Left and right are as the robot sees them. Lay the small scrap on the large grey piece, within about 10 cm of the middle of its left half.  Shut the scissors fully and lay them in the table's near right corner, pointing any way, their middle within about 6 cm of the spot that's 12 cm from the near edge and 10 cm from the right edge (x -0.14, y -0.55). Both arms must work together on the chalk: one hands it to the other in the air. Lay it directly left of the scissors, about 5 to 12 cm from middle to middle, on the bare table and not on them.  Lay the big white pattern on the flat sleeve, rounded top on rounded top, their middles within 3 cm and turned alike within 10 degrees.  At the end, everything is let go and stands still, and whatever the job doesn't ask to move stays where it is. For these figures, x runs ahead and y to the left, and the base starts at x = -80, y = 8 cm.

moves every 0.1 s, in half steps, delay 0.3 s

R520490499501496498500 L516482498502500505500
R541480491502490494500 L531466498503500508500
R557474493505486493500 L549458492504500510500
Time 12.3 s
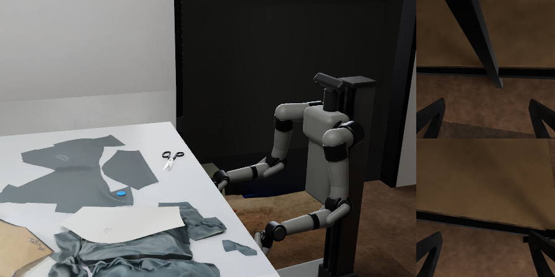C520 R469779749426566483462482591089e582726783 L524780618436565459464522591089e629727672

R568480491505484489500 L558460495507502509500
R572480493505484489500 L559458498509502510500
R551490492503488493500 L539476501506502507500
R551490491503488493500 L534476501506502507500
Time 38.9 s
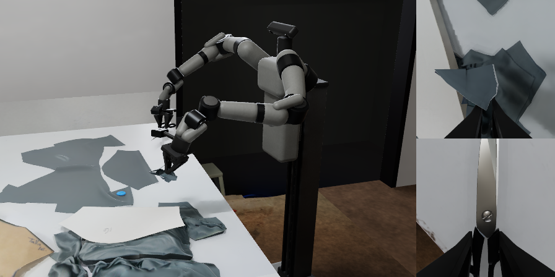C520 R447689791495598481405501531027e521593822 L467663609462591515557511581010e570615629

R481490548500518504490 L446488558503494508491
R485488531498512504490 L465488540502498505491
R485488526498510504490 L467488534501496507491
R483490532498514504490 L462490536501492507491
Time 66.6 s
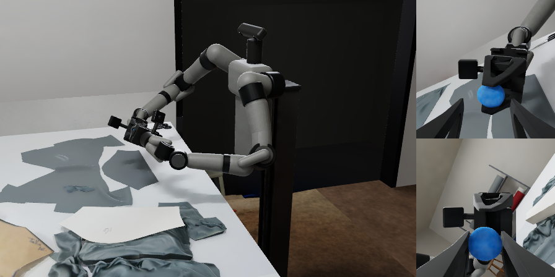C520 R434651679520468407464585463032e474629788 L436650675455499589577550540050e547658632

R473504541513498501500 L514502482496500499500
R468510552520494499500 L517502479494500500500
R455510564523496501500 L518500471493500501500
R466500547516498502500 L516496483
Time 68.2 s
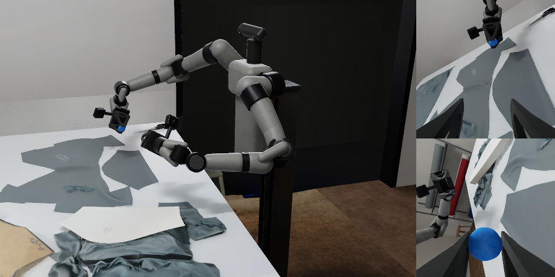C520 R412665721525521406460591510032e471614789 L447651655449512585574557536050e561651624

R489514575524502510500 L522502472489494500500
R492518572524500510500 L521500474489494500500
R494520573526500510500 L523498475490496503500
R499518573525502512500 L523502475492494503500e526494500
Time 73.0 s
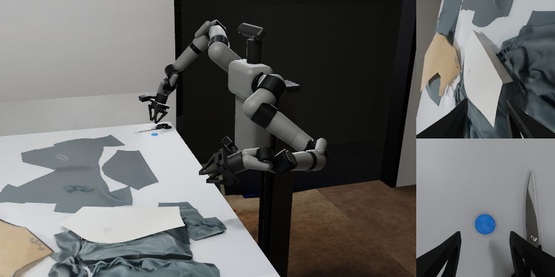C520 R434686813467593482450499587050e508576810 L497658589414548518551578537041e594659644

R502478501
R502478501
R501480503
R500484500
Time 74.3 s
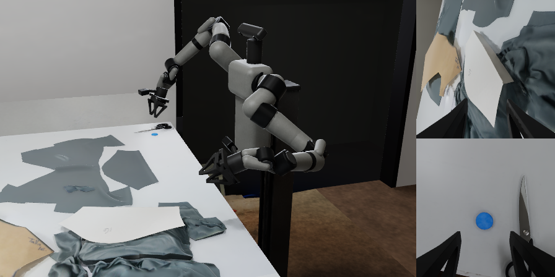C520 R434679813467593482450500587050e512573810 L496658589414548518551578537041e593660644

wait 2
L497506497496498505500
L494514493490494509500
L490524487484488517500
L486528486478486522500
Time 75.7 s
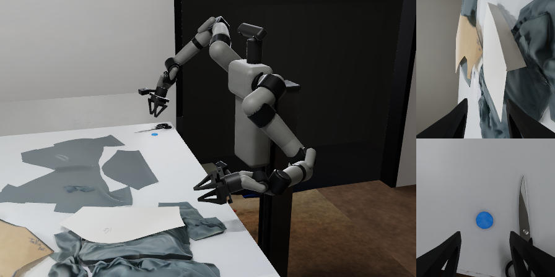C520 R434679813467593482450500587050e512573810 L491671584405529491527595518041e585671656

L496512494492494510500
L497510492494494510500
L497508492494494510500
L499508493493494508500
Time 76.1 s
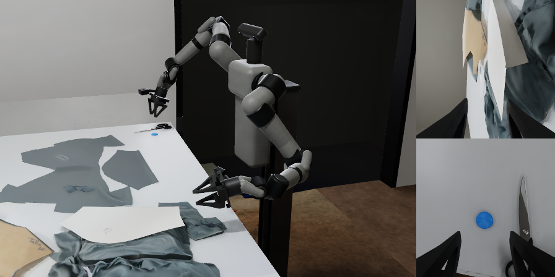C520 R434679813467593482450500587050e512573810 L490673583404524486522597513041e582673658

L500504496498498506500
hold
L503496497
L503494499
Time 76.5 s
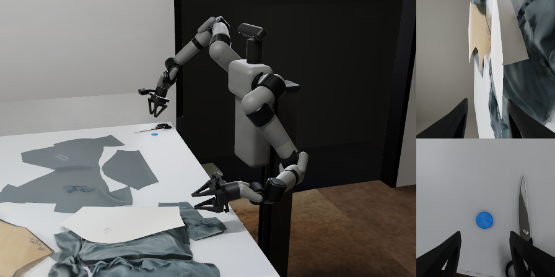C520 R434679813467593482450500587050e512573810 L489675582403518482517598509041e579675660

L503496499
L503496499
hold
hold
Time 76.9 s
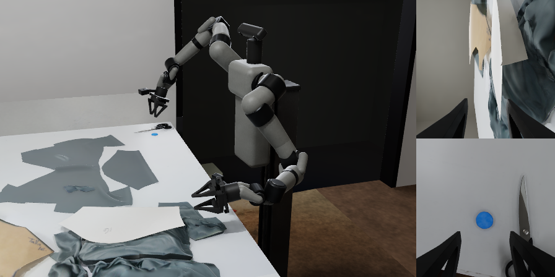C520 R434679813467593482450500587050e512573810 L489675582403518482516598509041e579675660

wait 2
L478518496498498499500
L459536490
L446538489
L452522485
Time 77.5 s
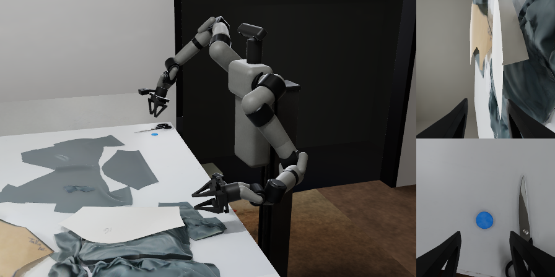C520 R434679813467593482450500587050e512573810 L489676581403517482516598509041e578675660

L468508489
L471504491
L470506488
L469506492
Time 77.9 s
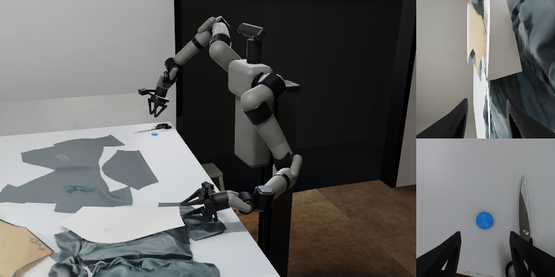C520 R434679813467593482450500587050e512573810 L480682580403517482516598508041e573675657

L481500493
L486502492
L485506494
L483504495
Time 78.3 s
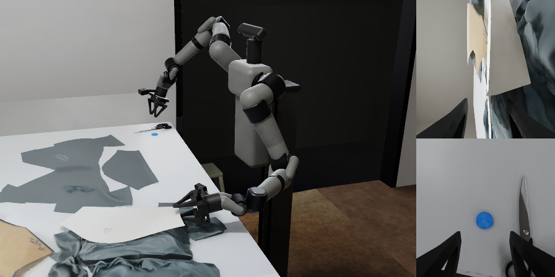C520 R434679813467593482450500587050e512573810 L474683579403517482516598508041e569675655

L483502493
L484504496
L484504496
L487504495
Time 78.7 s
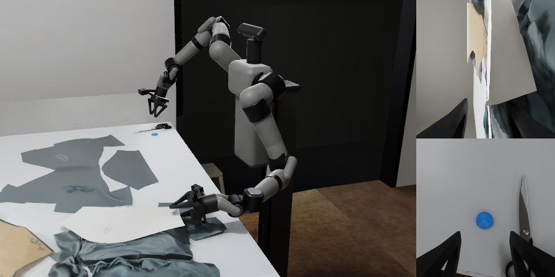C520 R434679813467593482450500587050e512573810 L472683578403517482516598509041e567675654

L493502495
hold
L499502497500498500460
L499502497498498499460
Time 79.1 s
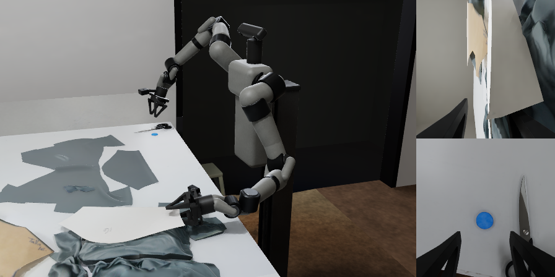C520 R434679813467593482450500587050e512573810 L469684578403517482516598508041e566675653

L499502497499498497475
hold
hold
hold
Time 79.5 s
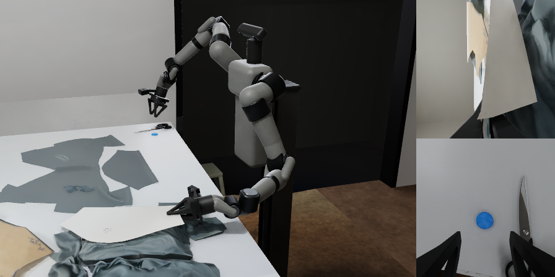C520 R434679813467593482450500587050e512573810 L469684577403517481516598508003e566675653

hold
hold
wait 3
L500488500
L500478500
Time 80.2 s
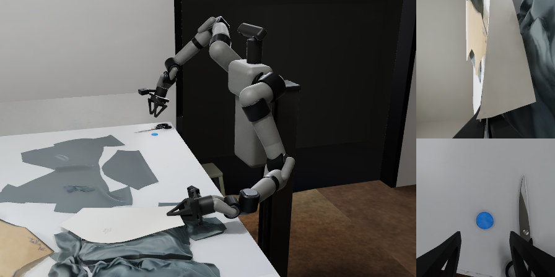C520 R434679813467593482450500587050e512573810 L469684577403517481516598508002e566675653

L502452501
L503432497
L494428526499504502499
L481438559499510502499
L476464575499514502499
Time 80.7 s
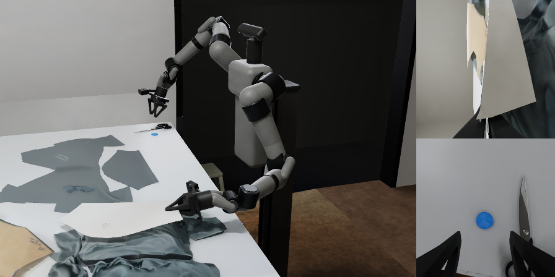C520 R434679813467593482450500587050e512573810 L468678578403518482517598509002e566675653

L480492572500514500499
L481502570500514500499
L487500549500510500499
L486500550500510500499
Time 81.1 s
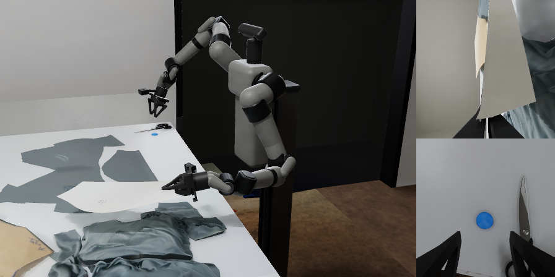C520 R434679813467593482450500587050e512573810 L464667589402517488516599506002e567676656

L484500560500512500499
L478500575500516500499e516500509
L488502547498510499499e514498502
L489504548498512499499
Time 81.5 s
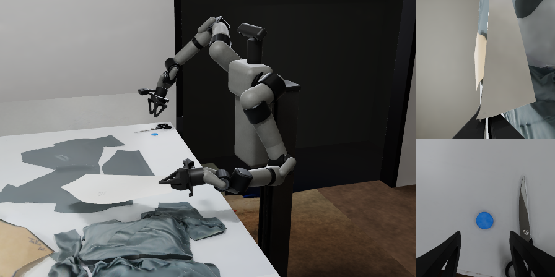C520 R434679813467593482450500587050e512573810 L461667600401516496516599505002e568677659

L485502559497514501499
L481500574497518501499
L488498551497512501499
L489502549497514501499
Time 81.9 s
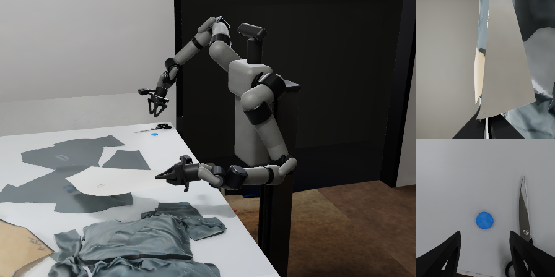C520 R434679813467593482450500587050e512573810 L457668612402517504517598504002e570678661

L485506563497518501499
L483504575497520501499
L491498550497514501499
L491502550497514501499
